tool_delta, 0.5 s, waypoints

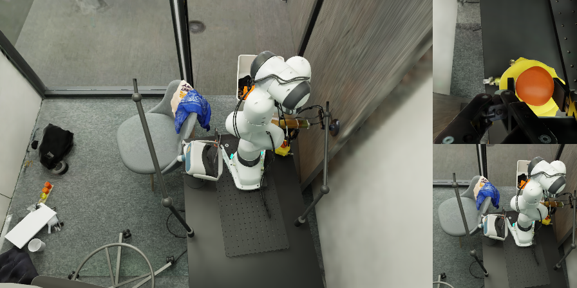R 355 1388 706, 0 85 -53, -100 0 -1, 41. Camera 1586, 0 89 45, 100 0 0

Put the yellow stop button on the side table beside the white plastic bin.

R503497461499500500459
